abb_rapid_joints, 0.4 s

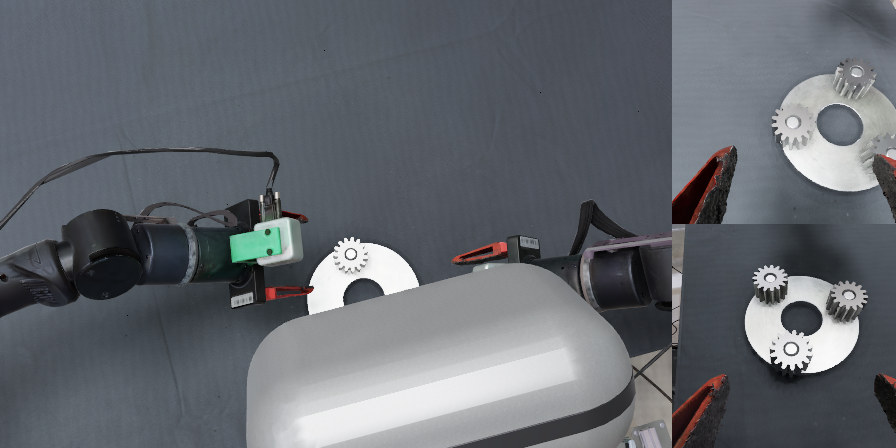R joints -5 113 -28 -62 -37 18, 202 -119 104, 18 76 -62, 98 -22 1, 72. L joints -14 135 -55 6 38 30, 297 48 102, -12 -77 -62, -99 16 0, 72. Camera 156 44 1018, 18 -5 -98, -26 -96 0
T_ROB_R: MoveAbsJ [-5.3,112.8,-27.9,-62.5,-36.8,17.5], vmax, fine, tool0;
T_ROB_R: g_MoveTo 71.7;
T_ROB_L: MoveAbsJ [-13.9,134.8,-54.6,6.0,37.6,30.0], vmax, fine, tool0;
T_ROB_L: g_MoveTo 72.2;

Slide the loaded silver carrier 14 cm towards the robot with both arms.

Stop;
